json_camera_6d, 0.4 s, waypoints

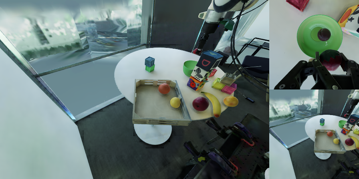R 424 -258 664, 0 71 71, -53 60 -60, 44. Camera 493, 0 -70 -72
{"arm": {"position": [0.424, -0.258, 0.664], "rotation": [0.848, 0.375, -0.374, -0.529, 0.601, -0.598], "gripper": 0.044}}

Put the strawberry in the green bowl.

{"arm": {"position": [0.426, -0.249, 0.689], "rotation": [0.848, 0.378, -0.372, -0.530, 0.608, -0.591], "gripper": 0.020}}
